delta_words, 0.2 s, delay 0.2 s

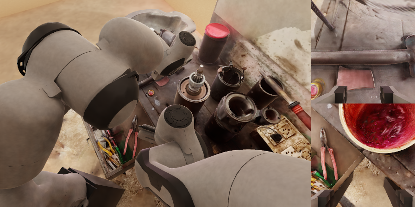R 35 651 171, -8 100 1, 94 8 -32, 76. L 66 685 553, -18 96 22, 83 3 56, 40. Camera 770, 1 88 48, 100 -1 0

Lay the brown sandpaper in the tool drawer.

R right 121 up 76 near 72 cw 3 tipright 1 open 2 L right 6 down 4 away 8 tipaway 1 tipleft 1 close 1
